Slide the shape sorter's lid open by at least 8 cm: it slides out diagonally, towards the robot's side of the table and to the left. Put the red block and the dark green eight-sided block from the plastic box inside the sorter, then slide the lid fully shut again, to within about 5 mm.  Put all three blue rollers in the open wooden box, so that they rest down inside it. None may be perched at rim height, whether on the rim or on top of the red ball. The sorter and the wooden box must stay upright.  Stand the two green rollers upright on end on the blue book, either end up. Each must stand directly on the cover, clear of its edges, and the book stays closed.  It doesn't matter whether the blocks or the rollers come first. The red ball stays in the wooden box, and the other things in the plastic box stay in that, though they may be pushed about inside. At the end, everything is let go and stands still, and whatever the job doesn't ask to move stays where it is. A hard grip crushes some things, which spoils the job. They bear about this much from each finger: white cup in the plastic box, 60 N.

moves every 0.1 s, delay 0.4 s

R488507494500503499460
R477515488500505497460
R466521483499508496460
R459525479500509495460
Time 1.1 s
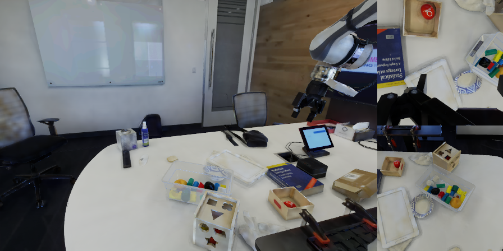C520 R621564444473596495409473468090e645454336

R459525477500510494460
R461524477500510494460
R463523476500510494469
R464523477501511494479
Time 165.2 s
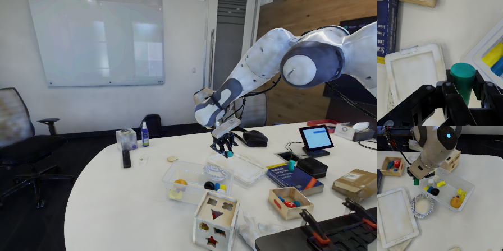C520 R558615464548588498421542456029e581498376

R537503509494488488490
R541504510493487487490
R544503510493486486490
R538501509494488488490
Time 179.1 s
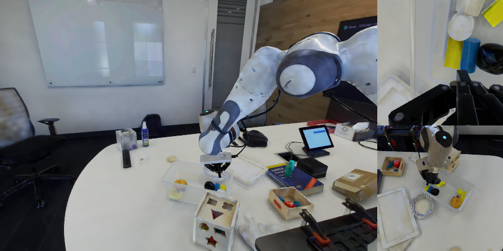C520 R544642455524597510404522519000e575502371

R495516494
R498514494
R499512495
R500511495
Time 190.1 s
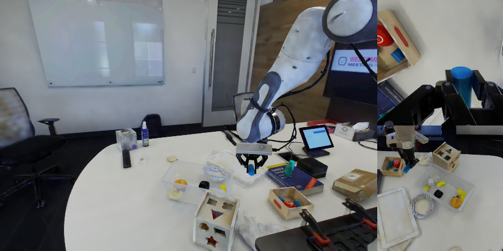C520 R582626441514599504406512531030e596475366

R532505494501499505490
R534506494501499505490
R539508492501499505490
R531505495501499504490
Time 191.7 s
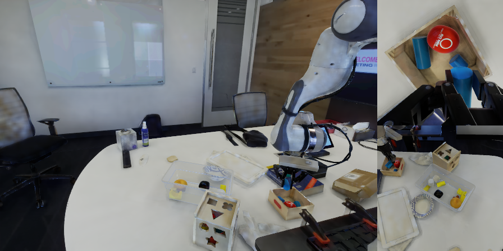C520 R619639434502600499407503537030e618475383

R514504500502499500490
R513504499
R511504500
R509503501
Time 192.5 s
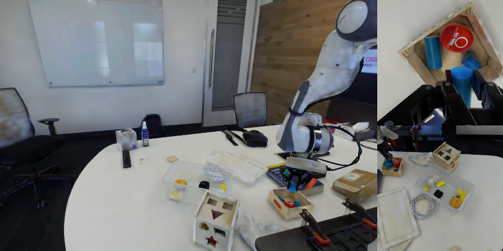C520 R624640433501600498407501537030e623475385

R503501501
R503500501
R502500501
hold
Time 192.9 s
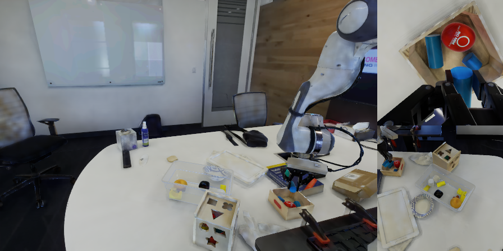C520 R625640433500600500407500536030e623476386

hold
hold
hold
hold
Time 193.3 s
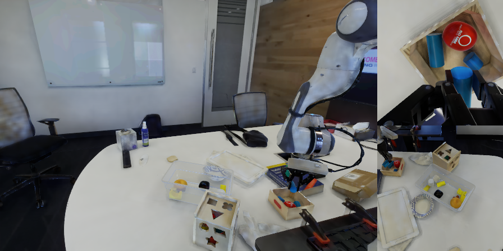C520 R625641433501600500407501536030e623476386

hold
hold
hold
R498513498500499500490
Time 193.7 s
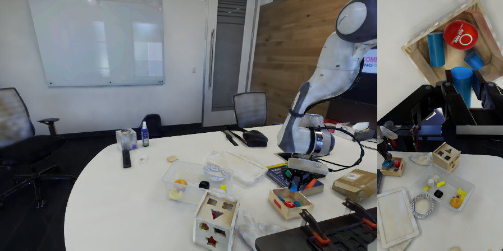C520 R625641433501600500406501535030e623476386

R497524497500497499490
R497525498501497499490
R496529501
R497528504
R497524506
R497522507
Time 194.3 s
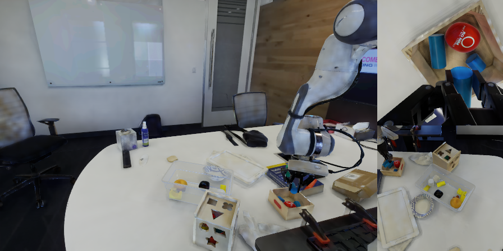C520 R625644432503600500406503534030e622478388

R497519506
R496516506
R496514505
R495513505
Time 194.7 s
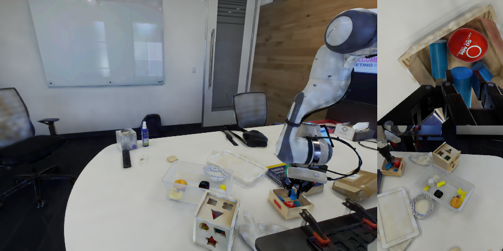C520 R626650431504600500406504533030e621483393

R495513505
R495513505
R495511504
R495509504
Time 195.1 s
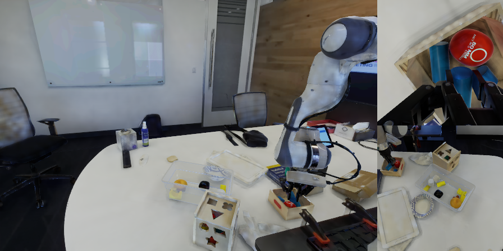C520 R626654431504600500406504533030e622487396

R495506505
R495504505
R495503505
R495502505
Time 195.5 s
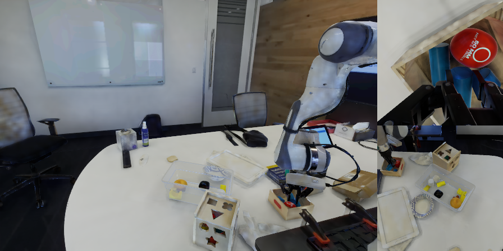C520 R626657431504600501406504533030e622489397

R496502504
R498502503
R499501501
hold
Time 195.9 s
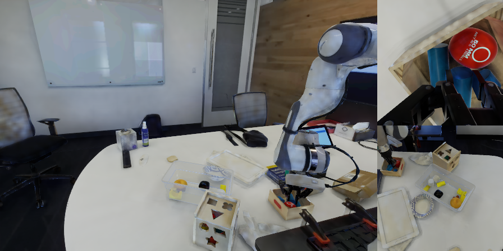C520 R625657431503600501406503533030e623490398

hold
hold
hold
hold
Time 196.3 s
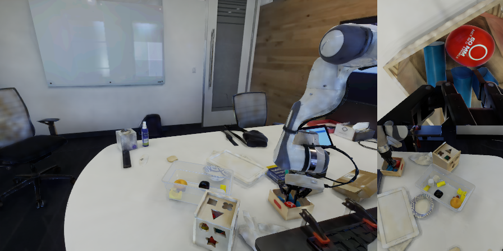C520 R625658432502600501406502533030e624490399

hold
R500500500499500500514
R500500500499500500508
R500500500499500500508
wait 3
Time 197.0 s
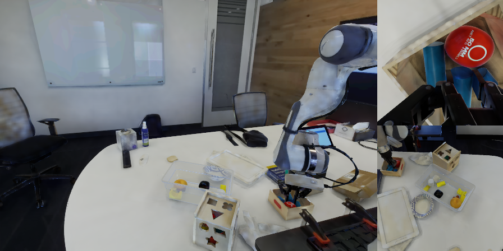C520 R625658432502600501406502533036e624490399

hold
hold
hold
hold
hold
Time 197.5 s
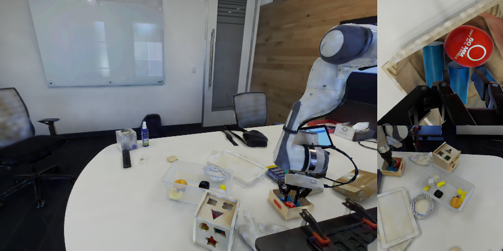C520 R624658432502600501406502533038e624490399

R500491498
R500483496
R501463493
R501444489
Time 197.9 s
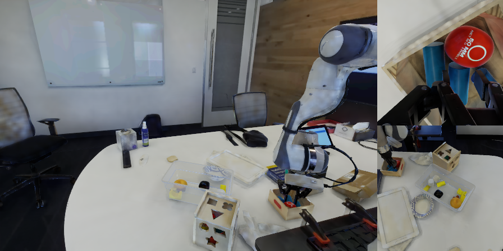C520 R625658432502600500406502533038e624490399

R502428480
R501418472
R499435473
R499435469
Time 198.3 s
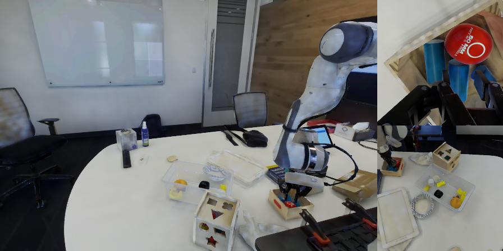C520 R625654433503600500405503532038e623485394

R500434466
R502450472
R497465477501502502500
R494481482501502503500
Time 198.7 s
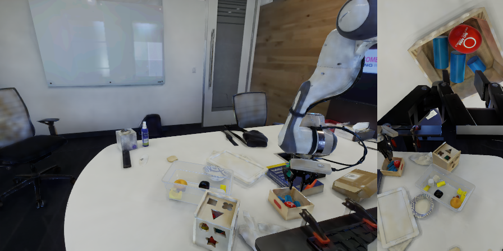C520 R626635429503600500405503531038e622471379

R498492488
R500496493
R500497495
R500497497
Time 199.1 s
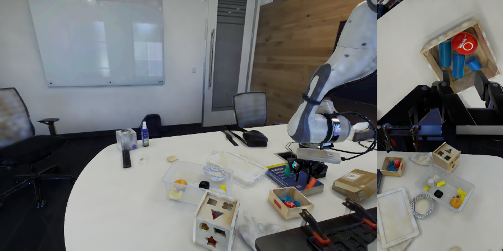C520 R626623424503600500405503531038e624463366

R499497499
R499497500
R500498501
hold
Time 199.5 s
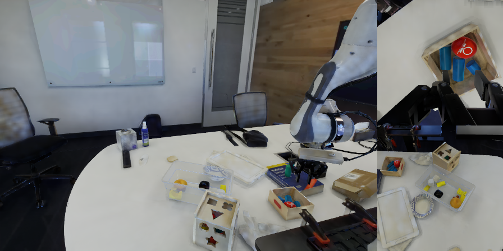C520 R626623422503600500405503532038e625461364

R501500502
R502501502
R502501501
R501501501
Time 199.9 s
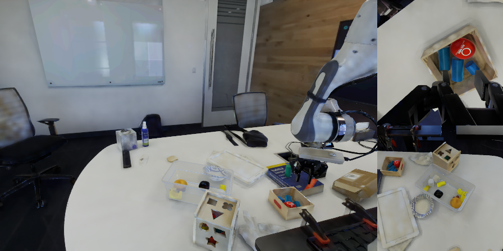C520 R626622422502600500406502533038e626461363

hold
hold
hold
hold
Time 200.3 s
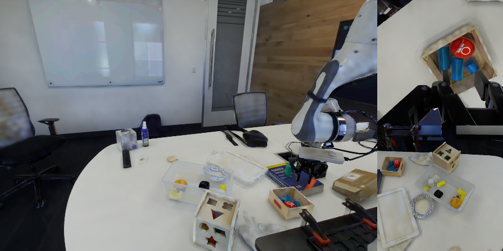C520 R626622422502600501405502533038e626461363

hold
hold
hold
hold
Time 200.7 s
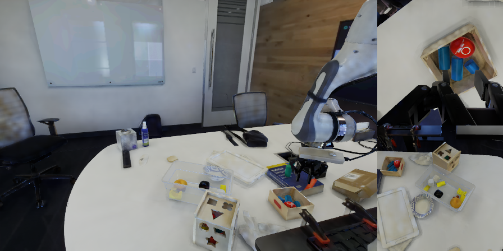C520 R626622422502600501405502533038e626461363

hold
hold
hold
hold
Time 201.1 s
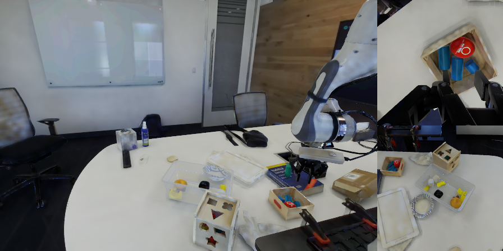C520 R626622422502600501405502533038e626461363

hold
hold
hold
hold
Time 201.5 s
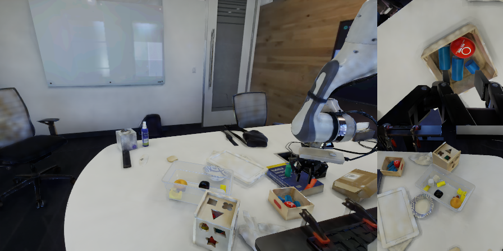C520 R626622422502600501405502533038e626461363

done
